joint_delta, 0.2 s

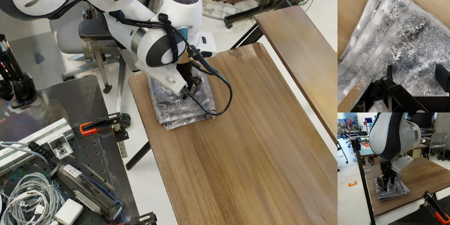R joints 19 45 4 -114 -6 158 -7, 531 235 26, -2 0 -100, -56 83 1, 65. Camera 337 -319 862, 15 50 -85, 96 -29 0

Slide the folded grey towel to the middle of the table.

R457467494434490539470501
